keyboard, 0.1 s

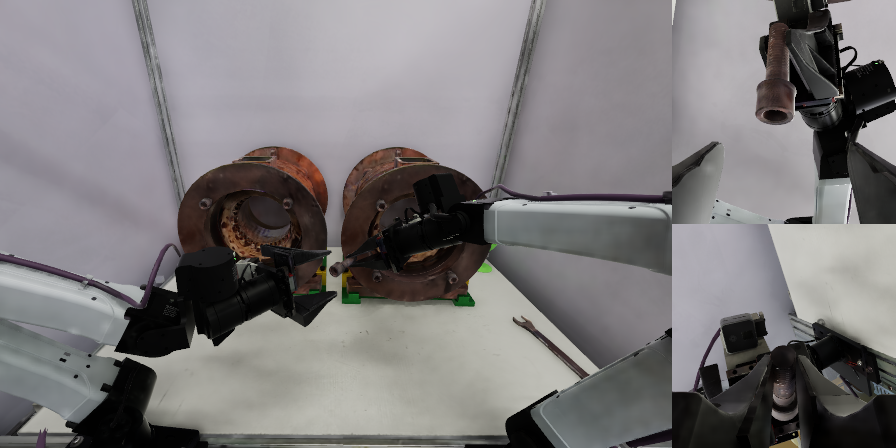R 39 266 482, -75 49 44, 38 87 -31, 13. L -20 261 412, 72 2 69, -13 -98 16, 73. Camera 500, 0 37 93, 100 0 0

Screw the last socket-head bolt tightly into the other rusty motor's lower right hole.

R> x13 L> f1
